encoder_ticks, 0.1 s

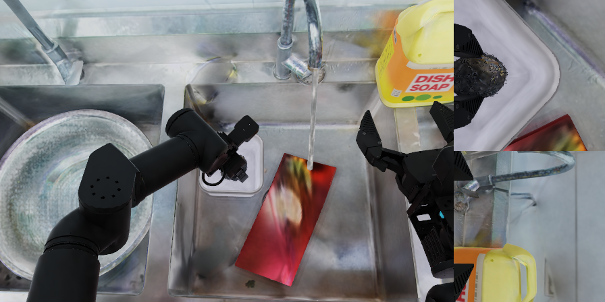R joints 6 -7 -11 -160 -18 73 2, 482 -229 249, 96 14 -25, 14 -99 -1, 108. L joints -70 12 -106 -50 80 50 3, 512 84 -191, 17 -4 -98, -71 -70 -10, 48. Camera 153 -1 868, 36 9 -93, 4 -100 -9
2113,1973,1923,228,1845,2880,2072,108,1253,2185,842,1482,2962,2617,2077,48

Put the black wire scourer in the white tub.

2113,1973,1923,228,1845,2880,2072,108,1261,2168,837,1516,2955,2612,2065,62
